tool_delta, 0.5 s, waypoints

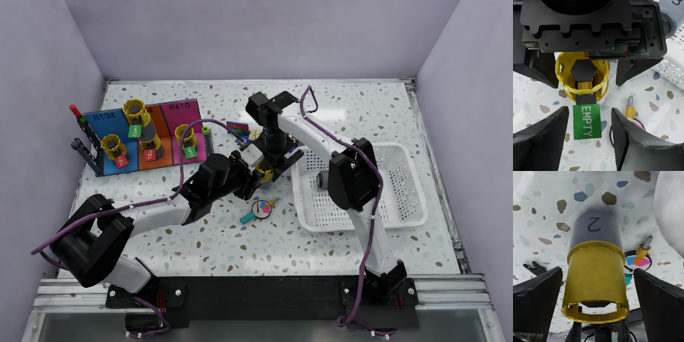R 30 887 502, 2 100 0, 70 -2 -71, 75. L -7 859 461, 67 42 61, 68 0 -73, 47. Camera 967, 0 87 49, 100 0 0

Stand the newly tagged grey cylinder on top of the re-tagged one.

R499499443503500499506 L485498496501494499501
